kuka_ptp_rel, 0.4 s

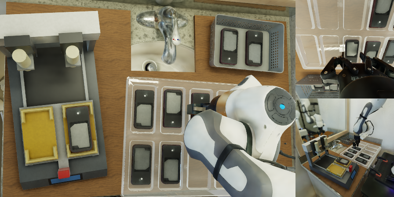R joints -14 22 -1 -137 0 159 -17, 482 -123 40, 0 1 -100, -2 100 1, 66. Camera 435 236 868, 8 -23 -97, 6 -97 23

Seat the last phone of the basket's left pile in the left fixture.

PTP_REL {A1 0.14, A2 -4.84, A3 -0.34, A4 2.51, A5 -0.46, A6 -7.81, A7 0.21}
GRIP(66.0)
